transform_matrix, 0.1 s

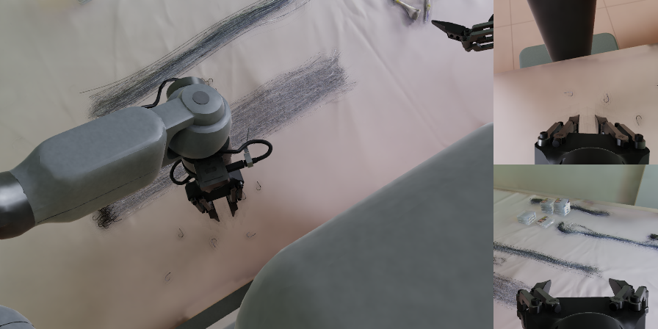R 299 -454 226, 76 29 -58, 37 -93 1, 89. L 220 -2 25, -39 9 -91, 21 98 0, 26. Camera 116 17 1091, 15 -9 -98, -52 -85 0
right matrix: 0.537 0.366 0.760 0.299 0.222 -0.930 0.291 -0.454 0.814 0.012 -0.581 0.226; gripper: 0.089
left matrix: -0.894 0.211 -0.395 0.220 0.193 0.977 0.087 -0.002 0.404 0.001 -0.915 0.025; gripper: 0.026

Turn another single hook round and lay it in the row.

left matrix: -0.899 0.238 -0.369 0.209 0.221 0.971 0.088 0.015 0.379 -0.003 -0.925 0.024
